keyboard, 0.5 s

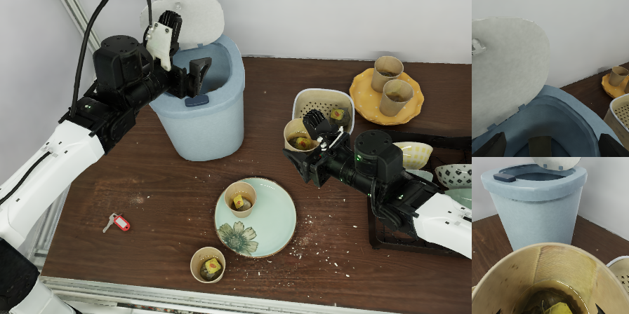R 84 652 368, -68 32 66, 69 0 72, 64. L -127 542 512, 52 30 80, 84 0 -55, 80. Camera 862, -6 89 46, 100 7 0

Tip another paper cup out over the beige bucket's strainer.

R> d2 f2 w19 q5 x3
